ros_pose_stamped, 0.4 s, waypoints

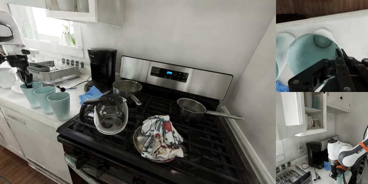R 368 208 107, 0 -11 -99, -1 99 -11, 3. Camera 149 -575 423, 81 40 -44, 49 -87 11
pose: {position: {x: 0.3680, y: 0.2076, z: 0.1069}, orientation: {x: -0.004, y: 0.998, z: -0.057, w: 0.001}}
gripper: {position: 0.0028}

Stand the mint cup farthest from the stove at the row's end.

pose: {position: {x: 0.3676, y: 0.2075, z: 0.1070}, orientation: {x: -0.002, y: 0.998, z: -0.059, w: -0.002}}
